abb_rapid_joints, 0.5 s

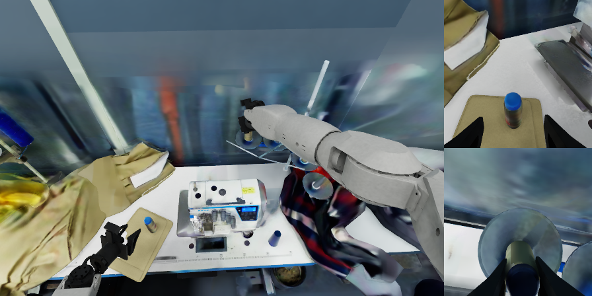R joints -69 -10 93 34 -93 -38 -18, 868 -64 322, 52 2 -85, 22 -97 11, 26. L joints -23 24 8 -88 16 0 27, 462 388 193, 85 -32 -41, -36 -93 0, 55. Torso joints -65. Base. Camera 157 60 1001, 66 0 -75, 0 -100 0
T_ROB_R: MoveAbsJ [-69.0,-9.6,92.5,33.5,-92.9,-37.9,-18.3], vmax, fine, tool0;
T_ROB_R: g_MoveTo 26.4;
T_ROB_L: MoveAbsJ [-23.4,24.3,7.9,-88.1,15.7,0.0,27.1], vmax, fine, tool0;
T_ROB_L: g_MoveTo 55.0;
Set_torso [-65.0];
Set_base [0.0,0.0,0.0];

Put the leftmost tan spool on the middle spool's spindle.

T_ROB_R: MoveAbsJ [-70.8,-15.2,88.8,45.9,-97.6,-41.7,-28.5], vmax, fine, tool0;
T_ROB_R: g_MoveTo 15.3;
T_ROB_L: g_MoveTo 56.5;
